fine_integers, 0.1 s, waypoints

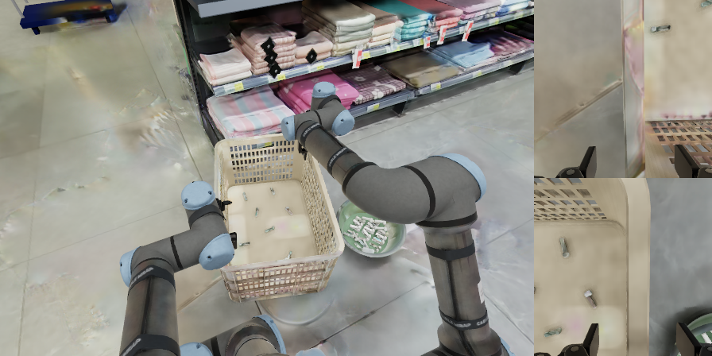R 770 -64 300, 1 0 -100, 17 -99 0, 69. L 325 260 297, 3 1 -100, 17 -99 0, 69. Camera -69 71 1107, 66 5 -75, 6 -100 -1
77043,-6441,30010,-31299,-2633,-84,6900,32509,26017,29741,-31258,-2697,-469,6903

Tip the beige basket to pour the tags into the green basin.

76939,-6443,27970,-31314,-2666,44,3446,32467,26005,28118,-31396,-2632,-614,3446
